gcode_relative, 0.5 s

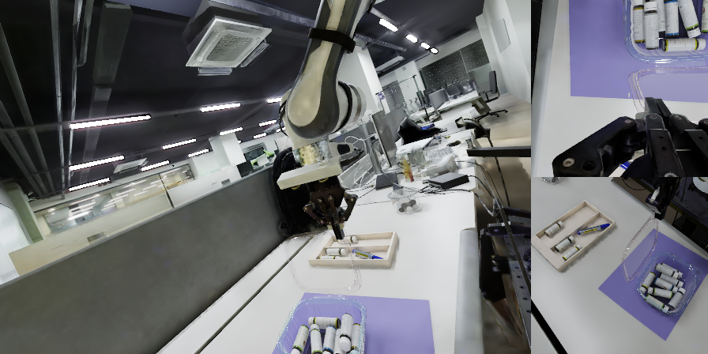R 414 37 214, 1 9 -100, 98 19 3, 0. Camera 138 466 434, 71 -70 -6, -67 -64 -38

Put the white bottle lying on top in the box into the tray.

G91 G1 X-7.5 Y55.8 Z-21.2 A-0.4 B-0.3 C0.6 S36.4
